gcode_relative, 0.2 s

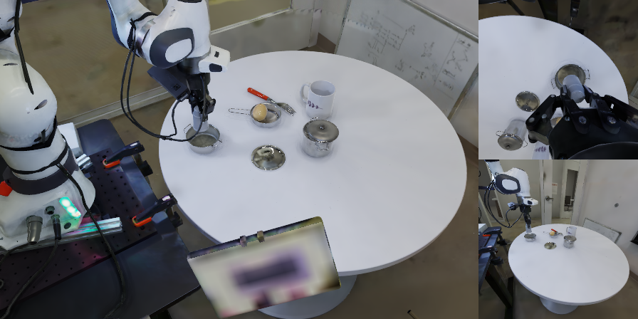R 401 102 125, 0 1 -100, -13 99 1, 38. Camera 64 -667 862, 34 57 -74, 85 -53 -1

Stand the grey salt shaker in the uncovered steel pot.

G91 G1 X-0.3 Y-0.4 Z0.1 A0.0 B0.0 C0.0 S0.0
